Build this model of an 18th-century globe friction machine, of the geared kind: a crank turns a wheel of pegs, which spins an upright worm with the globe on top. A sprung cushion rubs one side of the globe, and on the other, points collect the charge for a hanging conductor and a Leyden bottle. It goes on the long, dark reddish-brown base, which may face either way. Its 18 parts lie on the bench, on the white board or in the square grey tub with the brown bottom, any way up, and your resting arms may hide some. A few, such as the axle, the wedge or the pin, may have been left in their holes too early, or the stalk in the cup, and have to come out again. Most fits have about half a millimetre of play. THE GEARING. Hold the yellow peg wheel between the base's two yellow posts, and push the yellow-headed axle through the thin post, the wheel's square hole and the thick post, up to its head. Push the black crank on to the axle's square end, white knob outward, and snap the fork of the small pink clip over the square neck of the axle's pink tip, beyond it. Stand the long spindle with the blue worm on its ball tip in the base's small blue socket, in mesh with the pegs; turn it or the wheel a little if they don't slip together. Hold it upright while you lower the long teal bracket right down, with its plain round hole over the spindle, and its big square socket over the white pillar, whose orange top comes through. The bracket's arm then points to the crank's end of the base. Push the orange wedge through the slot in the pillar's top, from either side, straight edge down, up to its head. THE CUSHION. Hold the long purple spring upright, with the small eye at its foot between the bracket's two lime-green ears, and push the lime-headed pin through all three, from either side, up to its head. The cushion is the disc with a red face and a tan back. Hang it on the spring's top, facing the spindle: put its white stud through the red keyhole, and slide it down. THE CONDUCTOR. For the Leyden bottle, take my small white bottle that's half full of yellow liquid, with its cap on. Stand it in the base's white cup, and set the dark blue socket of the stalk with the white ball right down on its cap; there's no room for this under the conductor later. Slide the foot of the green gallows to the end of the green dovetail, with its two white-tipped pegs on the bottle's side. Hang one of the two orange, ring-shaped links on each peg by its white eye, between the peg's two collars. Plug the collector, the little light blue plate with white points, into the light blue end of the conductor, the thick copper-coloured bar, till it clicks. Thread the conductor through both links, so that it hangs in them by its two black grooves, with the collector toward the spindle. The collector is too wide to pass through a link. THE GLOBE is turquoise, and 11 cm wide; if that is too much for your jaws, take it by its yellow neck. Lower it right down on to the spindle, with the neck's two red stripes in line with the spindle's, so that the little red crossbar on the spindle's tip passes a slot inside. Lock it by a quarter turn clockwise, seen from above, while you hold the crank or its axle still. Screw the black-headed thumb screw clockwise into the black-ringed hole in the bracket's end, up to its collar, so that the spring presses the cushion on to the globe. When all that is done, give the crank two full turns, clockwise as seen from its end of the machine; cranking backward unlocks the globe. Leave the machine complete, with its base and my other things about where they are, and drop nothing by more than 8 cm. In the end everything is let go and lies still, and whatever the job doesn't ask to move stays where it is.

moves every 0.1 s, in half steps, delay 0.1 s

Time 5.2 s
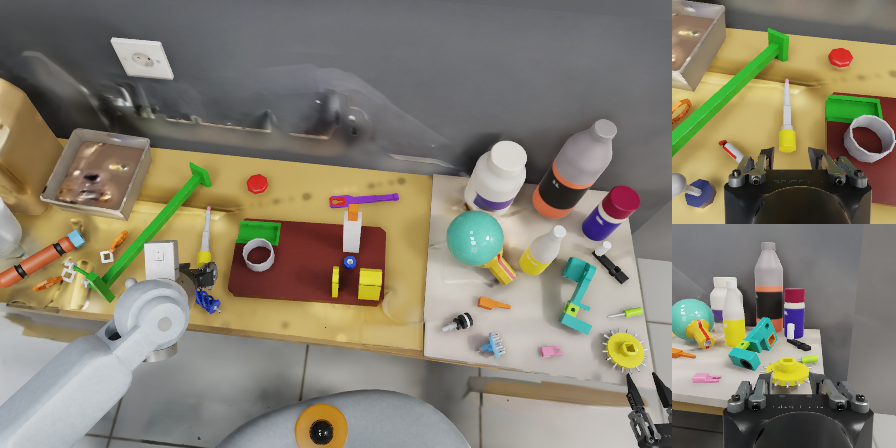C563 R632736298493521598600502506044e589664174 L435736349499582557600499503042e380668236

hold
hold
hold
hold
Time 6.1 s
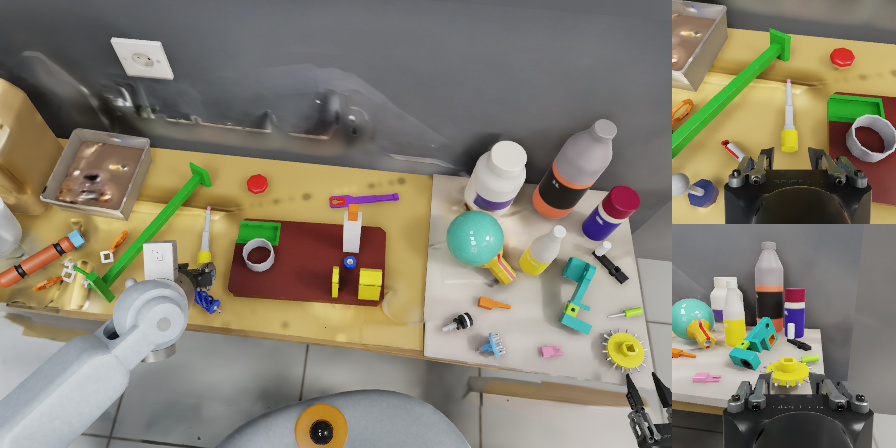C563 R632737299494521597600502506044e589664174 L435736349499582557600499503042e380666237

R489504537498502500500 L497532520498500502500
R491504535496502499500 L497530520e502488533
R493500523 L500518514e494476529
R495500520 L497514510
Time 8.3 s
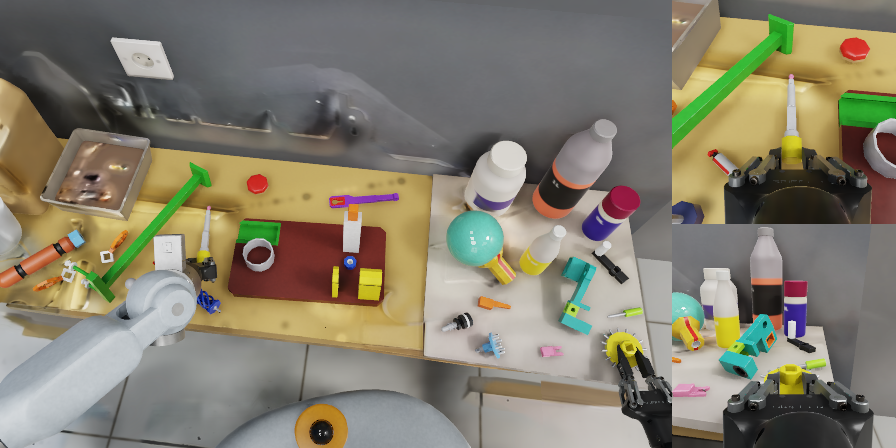C563 R631739312495523597600502504026e593667178 L434747357498582557600500503024e380661247

hold
R496484499501496494490 L502488500502508502490
R492466503504492486490 L504474501504516503490
R482444512509488479490 L502464500507522505490
R473434520511486475490 L504464499509526507490
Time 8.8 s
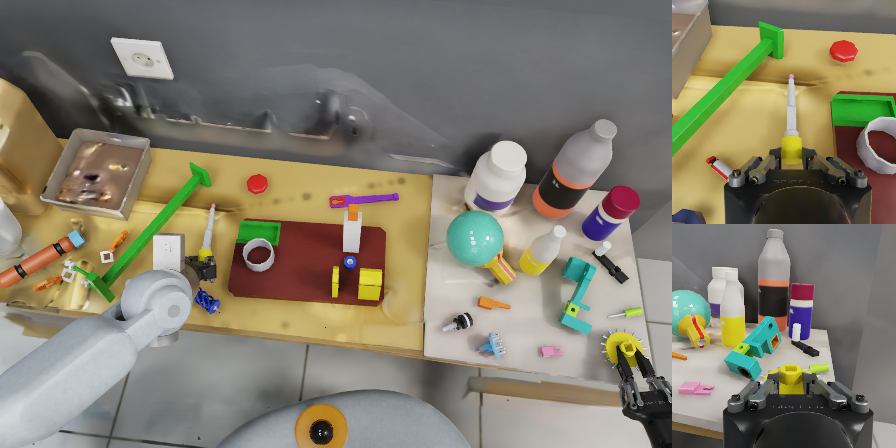C563 R629736311493523597600496509026e593666178 L435744357502581558600501495024e379659246

R460436525514484474490 L513470492507528505490
R452440528514484474490 L515474492507530505490e479456491
R462454523511490481490 L509482493505522505490e484460498
R460458523511490481490 L509486493505520507490
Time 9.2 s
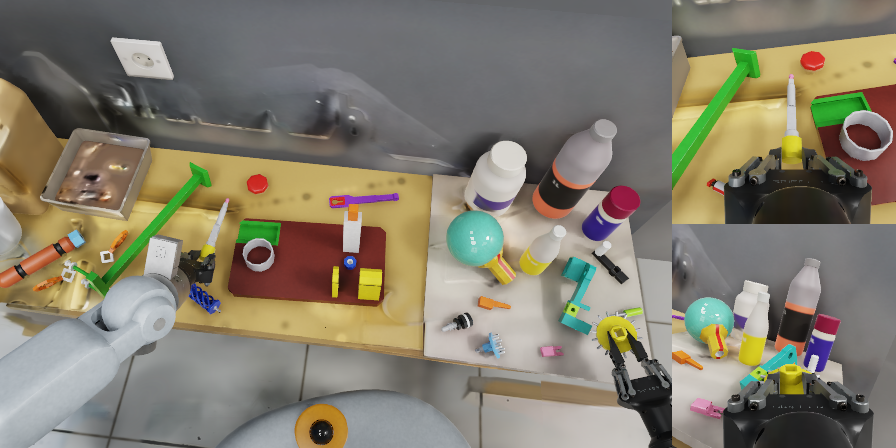C563 R621726316486519597595476519026e593664176 L438738356511578561597506475024e375652243

R450458527511486477490 L517486490507526507490
R456460528511488481490 L514490490505522505490
R454460528513488482490e483518504 L511494491505522505490
R446460529515486478490e483520506 L517492492509526505490
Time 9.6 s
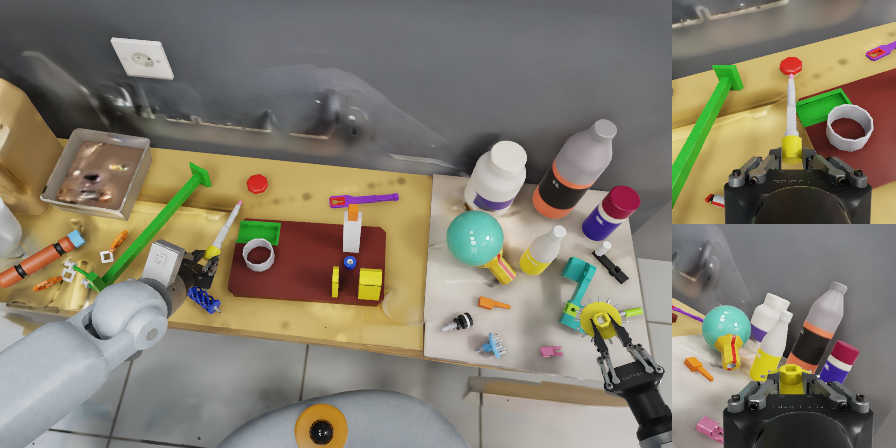C563 R610721320478517596587459527026e591666176 L441736354520576563590512458024e373648242

R454462528515490482490 L511494491507520505490
R449464529513490482490 L512496488505522505490e492476499
R441466530515488478490 L518494488507526505490e492474499
R450464527515488482490e507506509 L509496491505520505490
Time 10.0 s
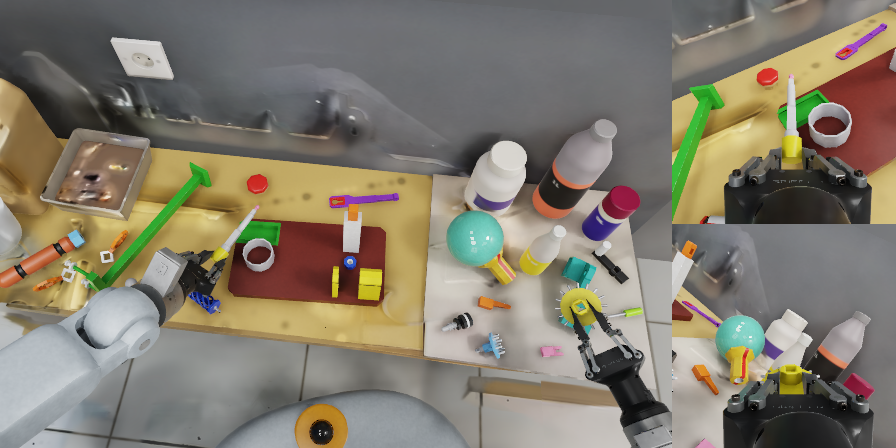C563 R601716325473514595578445530026e589669177 L445735353527573563582517445024e372645241

R450466527516490484490e515504510 L511498491505522505490
R438468528517486478490 L513494492507526507490
R446472523514488484490 L505498493505520505490
R450466525516490484490e514506514 L507496493505520505490
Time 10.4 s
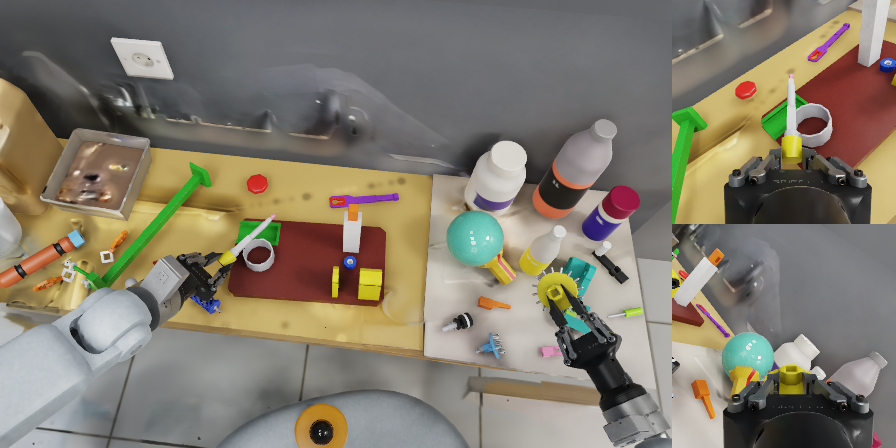C563 R591712330467509594566431530026e590671180 L448734351536571560570522432024e371642241

R442468528517486478490e524504517 L509496491507526507490
R447474521512486484490 L507494493507520505490
R449470521516488484490 L505494493507520505490
R440468526519486478490e531504524 L512494489507528507490
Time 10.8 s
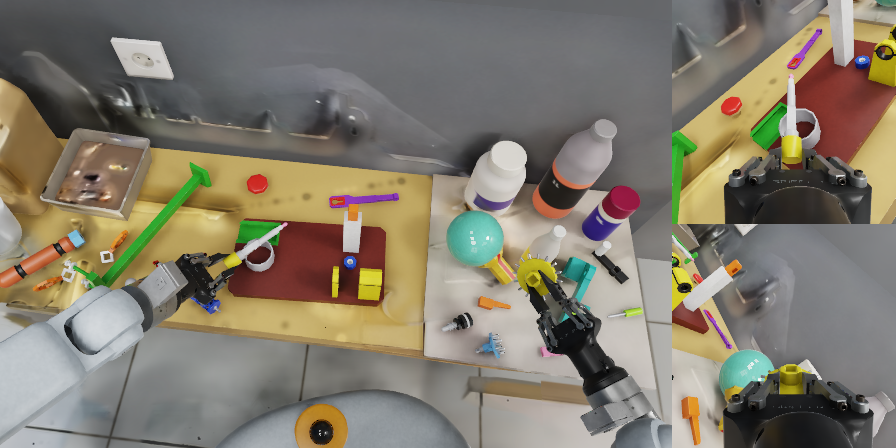C563 R581708334460506591553420528026e592673183 L451733349543569557557528423024e370640241

R452468524516490486490e547488523 L505496495505520505490
R447474519514486484490 L506494497505520505490e500502498
R438478522517482478490 L515492492507528507490e500502500
R455472520514488486490e543492528 L508492499506518503490
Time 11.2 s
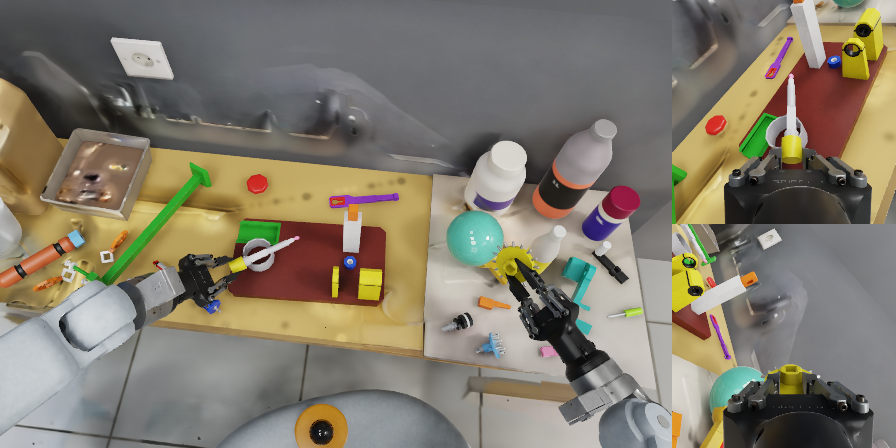C563 R571705338453503588537410523026e597673187 L454732347551569552540534415024e370639241

R457470520514488484490e556482532 L510492499508520503490
R437478518516480474490 L517492494511530508490
R432470525522480475490 L521494495509534507490
R436466527524482475490e553492556 L521496495509534507490
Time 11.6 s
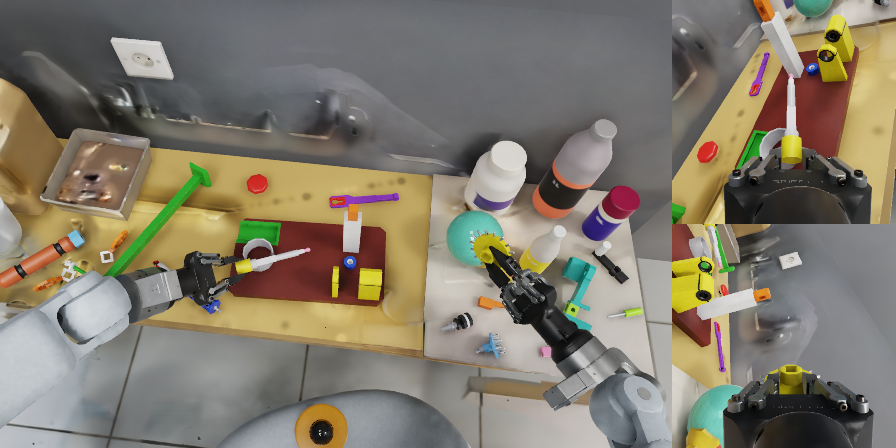C563 R560701342444503583519403516026e605673194 L458730345558568545522540411024e371639243

R440472524522482475490e568476560 L516500498509532507490
R438480514518478472490 L517504496509530507490
R444482512520480472490 L514508500507524507490
R447478515522480473490e546482559 L514510500505518505490
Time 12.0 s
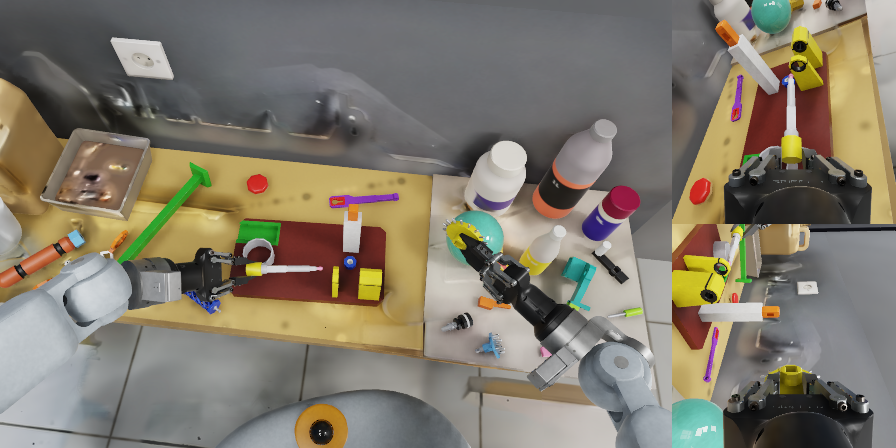C563 R549698347434504575497400503026e615671205 L462730344564568535499547412024e372639248

R449480515520480474490e551472566 L506506501504510503490e505512507
R448486511518478472490 Le500510498
R450486509520480472490
R452484512522480473490
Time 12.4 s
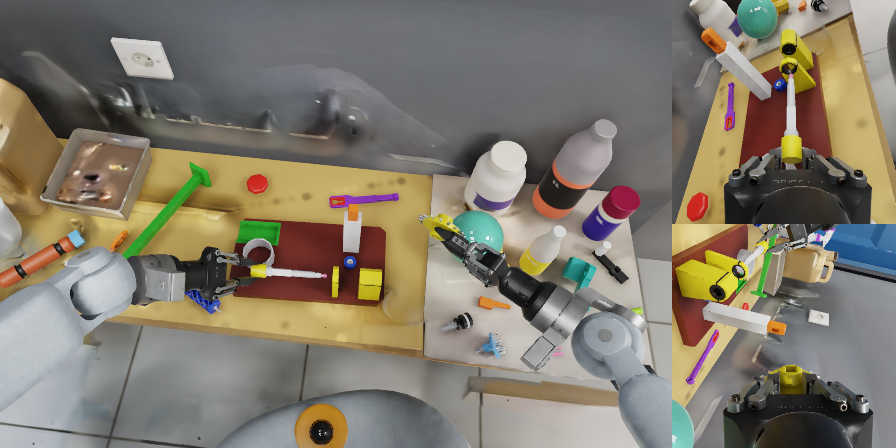C563 R540696349426510566476404487026e622668217 L464731344565568532492548413024e373640250

R450482511520480472490e532476563
R450482511520480472490e533470567
R448486509520480472490
R450488509518480472490
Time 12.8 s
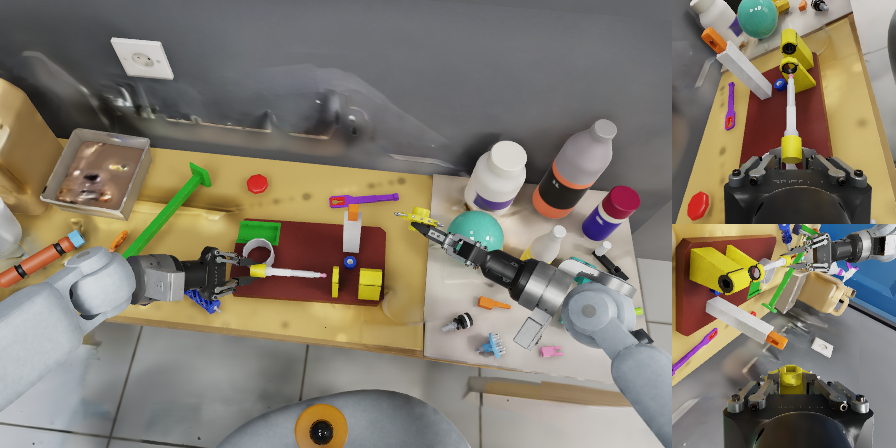C563 R530695352420518558459414470026e628664228 L463731344565568532492549413024e373640250

R450484511518480472490
R448482511520480472490
R448482511520480472490
R448482511520478472490e510476574
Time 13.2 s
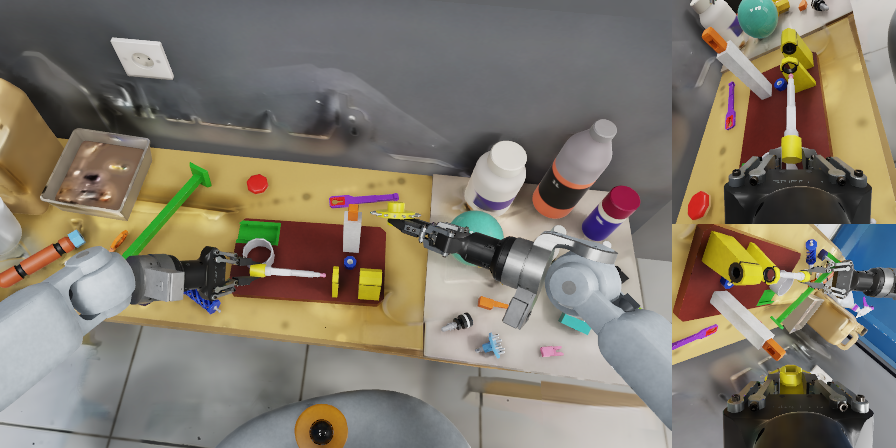C563 R521695354418528550447429453026e630661241 L463731344565568532492549413024e373640250

R448480511520478472490e506476575
R450484511520480472490
R448480513520478474490
R447478515520478474490e486498573
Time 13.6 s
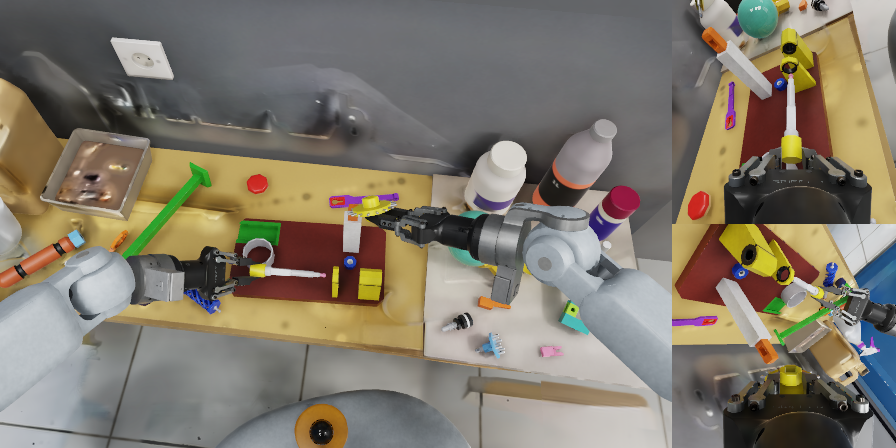C563 R512694356419540542442449437026e630659255 L463731344565568532492549413024e373640250

R449476519522480475490e483490576
R453482516522480473490
R453480516522478475490
R451478515519478476490e473490575
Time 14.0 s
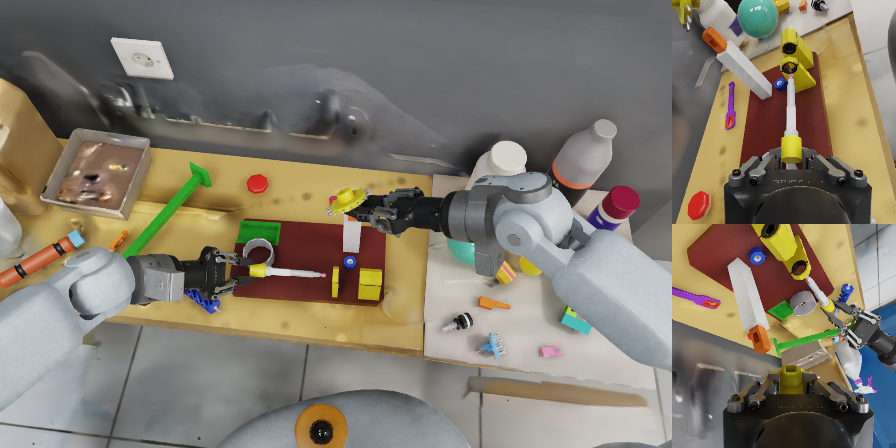C563 R503692359422551537444471422026e626659269 L463731344565568532492549413024e373640250

R453480516520480474490e475476577
R458486512520478472490
R451488505518478474490
R449490505518480472490
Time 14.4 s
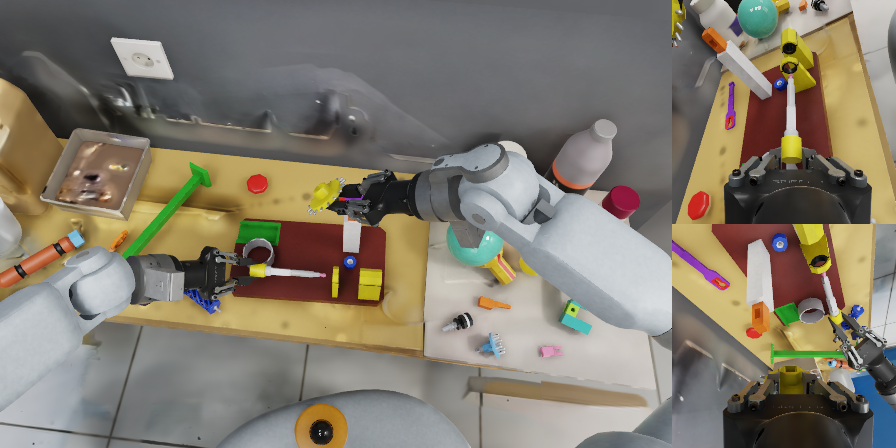C563 R494691361428561533453493412026e621655284 L463731344565568532492549413024e373640250

R459506492519480468490e479404582
R472522484519480468490
R500536470514484470490
R523542463512488473490e502436516
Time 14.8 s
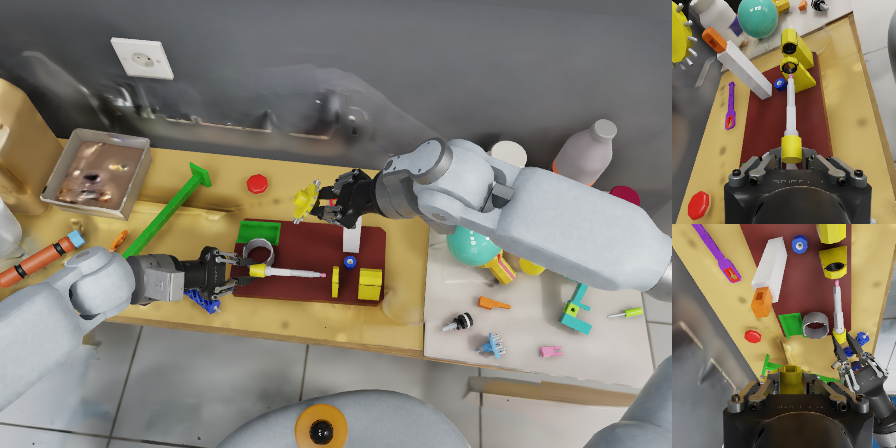C563 R488695359438572532466512407026e617640298 L463731344565568532492549413024e373640250

R533542462510490475490
R541538463510492475490
R546536462511494475490
R545532464511496477490
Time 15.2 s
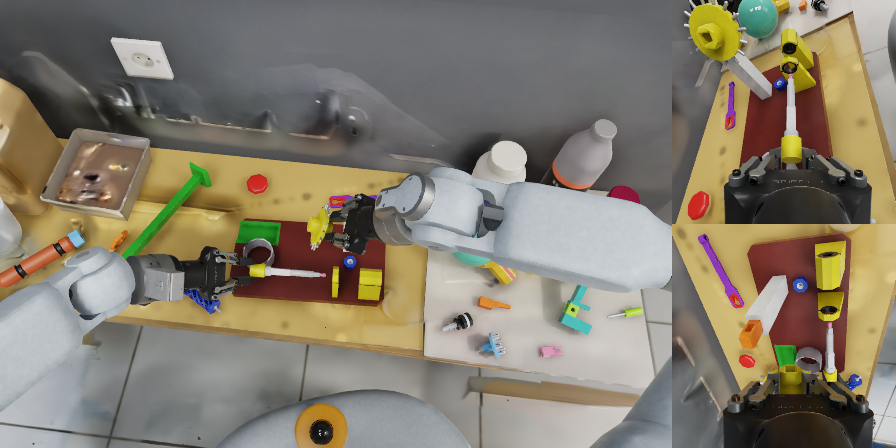C563 R495704352450579535475525407026e617628300 L463731344565568532492549413024e373640250

R544534462510496473490e483418520
R543532466510496471490e470412528
R536524471511496475490
R527522480511498479490
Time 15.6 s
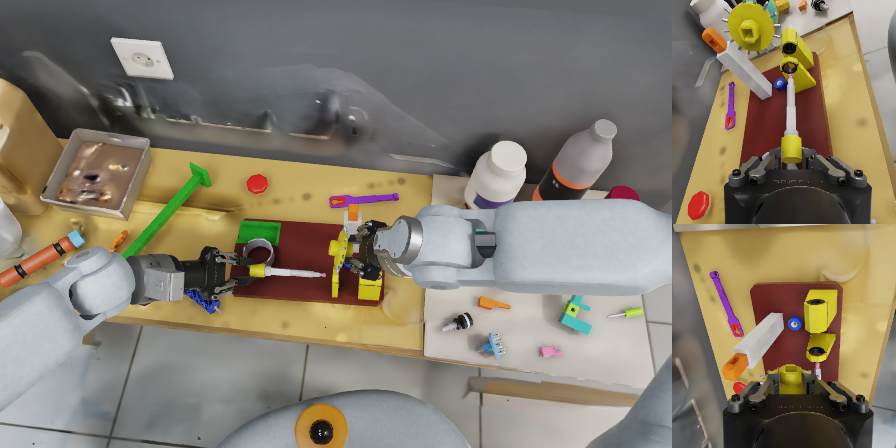C563 R504711346464584541481536409026e613615304 L463731344565568532492549413024e373640250

R519524480507498481490e455452532
R514520486506498483490e455458530
R513512492506498487490
R507508491503498492490
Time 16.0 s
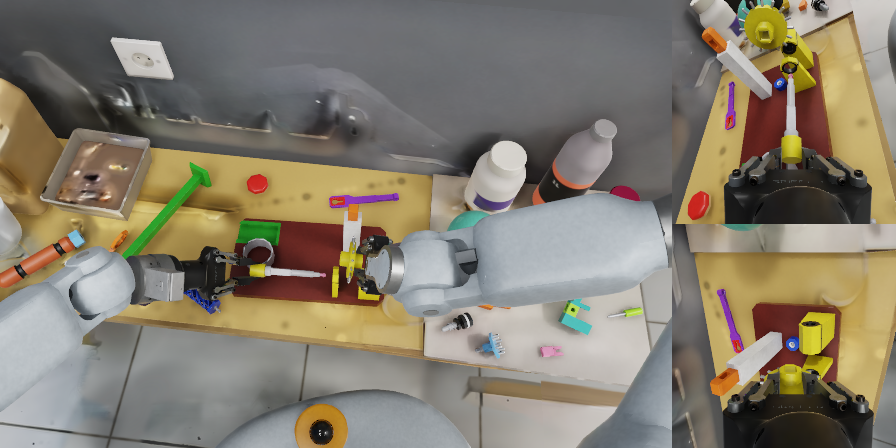C563 R508716344474585546486543411026e606607309 L463731344565568532492549413024e373640250

R505508495503500494490e467472518
R503510494503500492490e457464522
R504508499505498491490
R503508496505498493490
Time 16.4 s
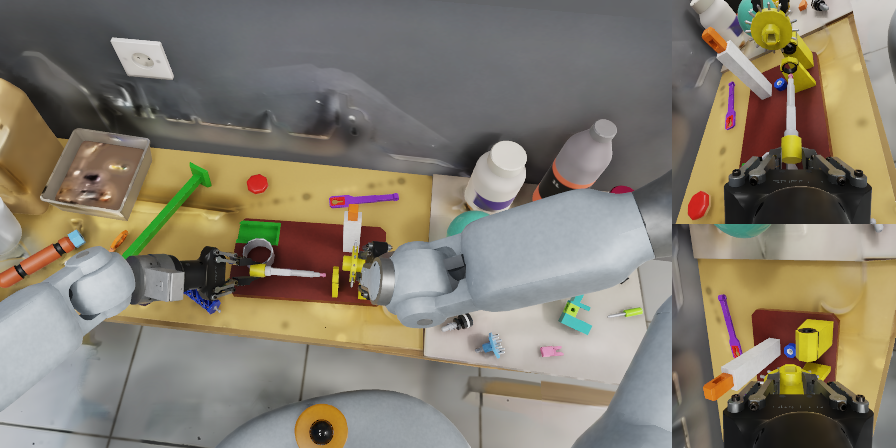C563 R509717343478585548488546412026e599602313 L463731344565568532492549413024e373640250

R505510495503500494490e462472515
R503512492501500494490e451462517
R506504501503498494490
hold
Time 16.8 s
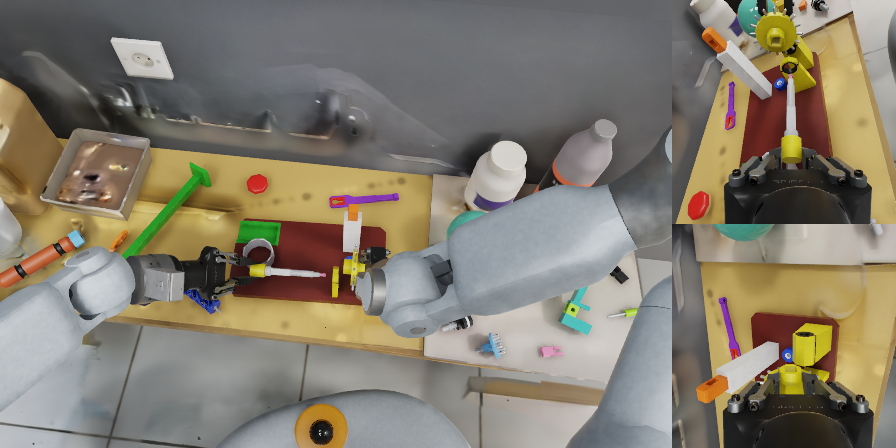C563 R510720342481585550490549413026e593599316 L463731344565568532492549413024e373640250

Re488486502
Re488486502
hold
hold
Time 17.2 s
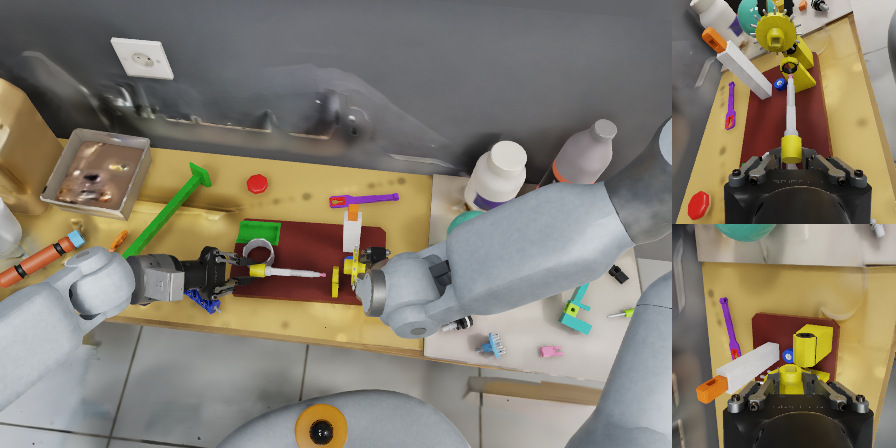C563 R510720342482585550491549413026e591597316 L463731344565568532492549413024e373640250

hold
hold
R494506499 L506498501
R490512501502498502490 L512498500
R488516500e460480513 L516498498
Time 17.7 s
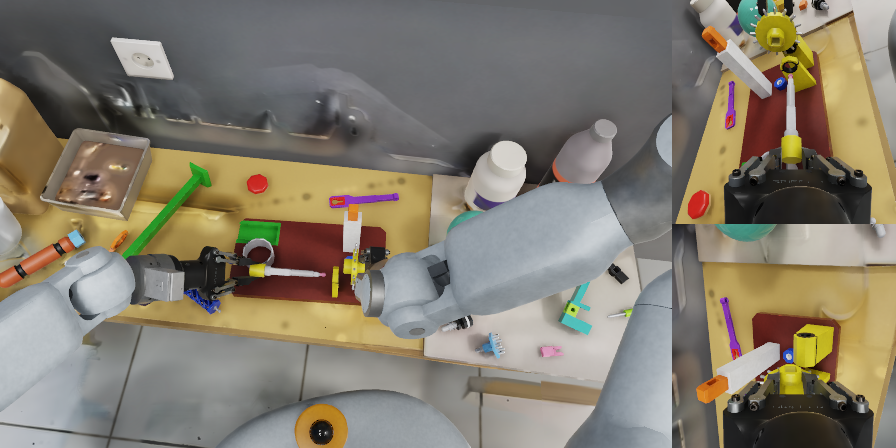C563 R509720343481584550491549414026e590596316 L463732345565569533492548413024e373640250

R494516499502498500490e450468511 L518496499
R499504504 L516498498498500500490
R504502503 L518498499
Re472472500 L520496499
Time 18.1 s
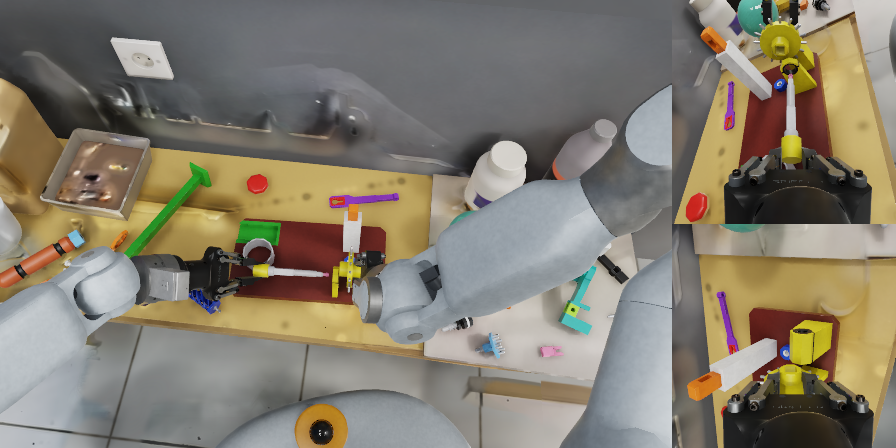C563 R508722342480584551491550414026e583593318 L465732344565569532493548412024e374640251

Re465466501 L518494499
R503498505 L514494498
R504500503 L512496500
L508496501
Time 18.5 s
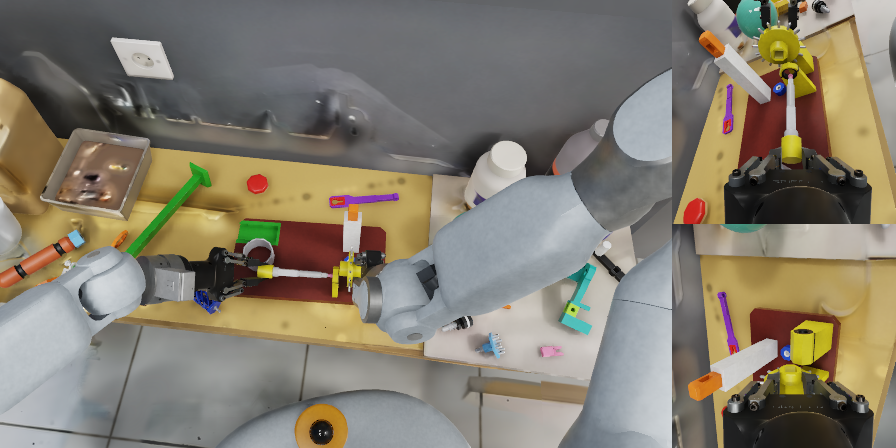C563 R508722342480584551492551414026e580590318 L467731344565569532493547412024e374640251

L508496501
L506496501
L506496501
L506496501
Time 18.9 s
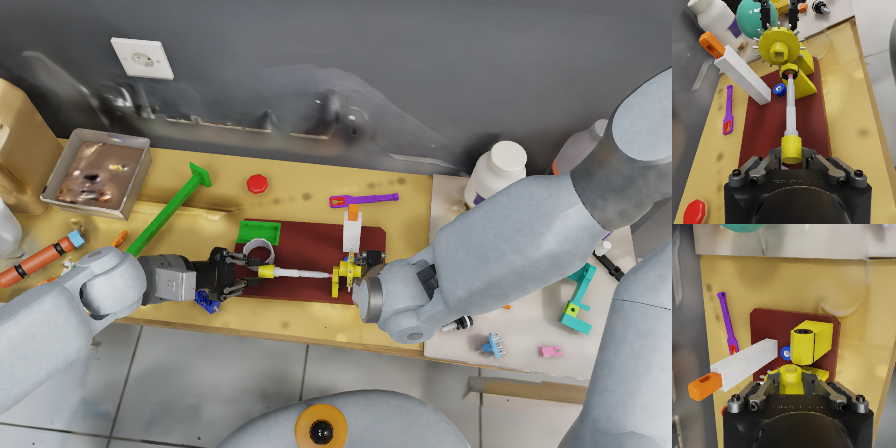C563 R508722342480584551492550414026e580590318 L467731344565569532493547412024e374640251

L504498501
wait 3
R498502498
R496502497
R496506499
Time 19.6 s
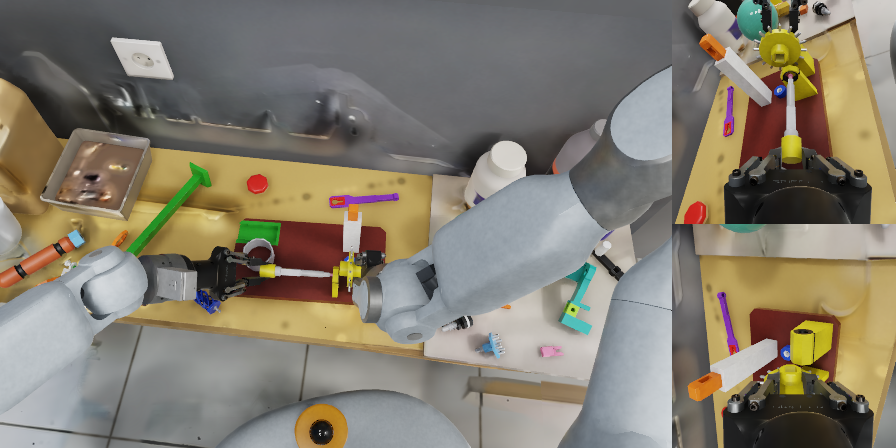C563 R508722342480584551491550414026e579590318 L468731344565569532493548412024e374640251

R496508499e479492503
R498510500e475490503
R502510502
R502516500
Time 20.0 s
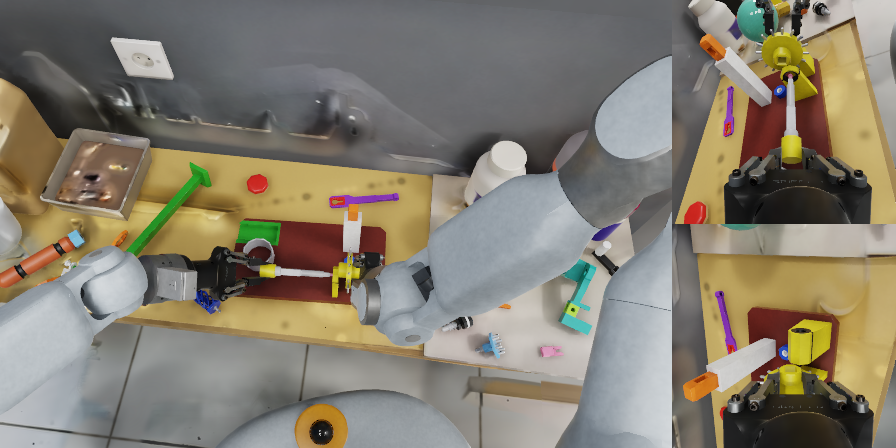C563 R507724342480584551491550414026e576589319 L468731344565569532493548412024e374640252

R500518498
R500520498
R500516500
R500514498
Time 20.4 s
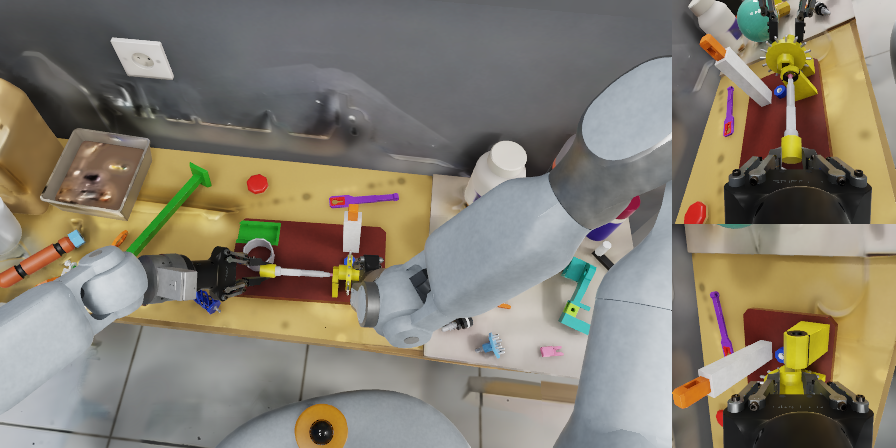C563 R507727342480584551491550414026e574591320 L468731344565569532493548412024e374640252

R500508500
R500508498
R500510500
R500512498
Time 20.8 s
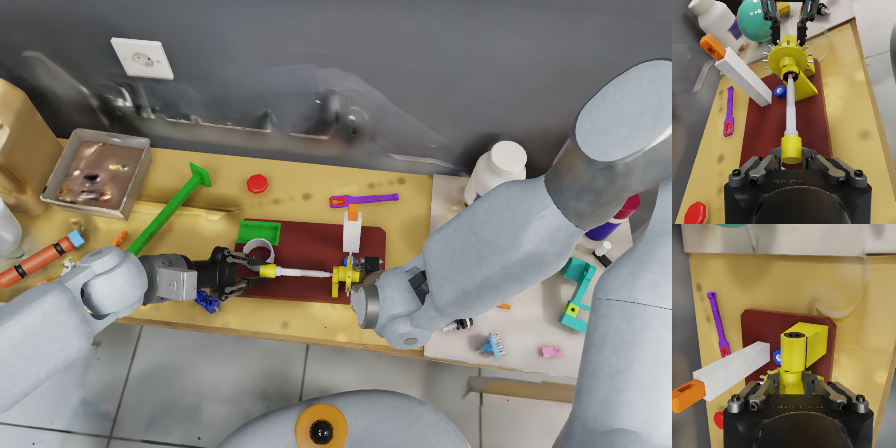C563 R507729342480584551491550414026e574593321 L468731344565569532493548412024e374640252

R500510500
R500506500
hold
hold
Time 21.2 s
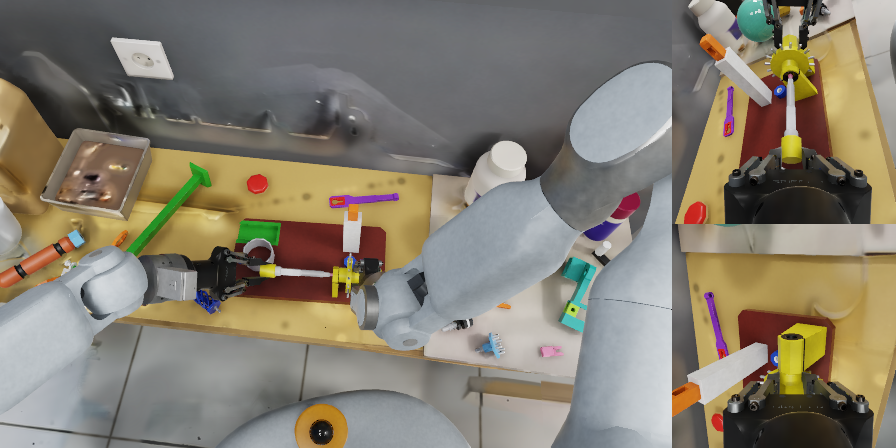C563 R507730342480584551491550414026e573594322 L468731344565569532493548412024e374640252

hold
R500502498
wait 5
L500500500502498500490
L502500500
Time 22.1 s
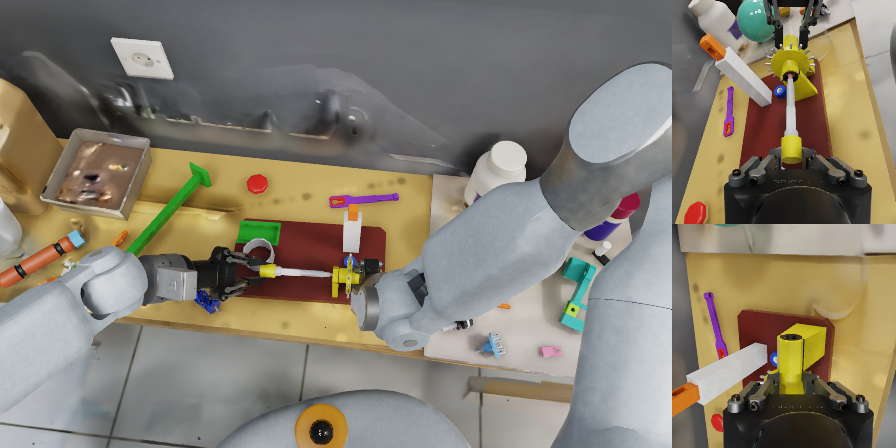C563 R507730342480584551491550414026e573594322 L468731344565569533493548413024e374640251

L505502495
L504504499
L508502499
L512502500
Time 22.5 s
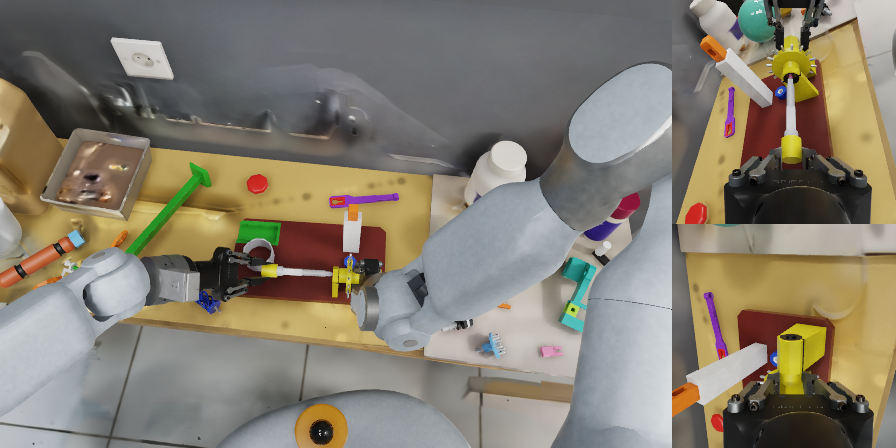C563 R507730342480584551491550414026e573594322 L469731344565569533493548413024e374641252

L519500497
L523500497
L523500497
L521500497
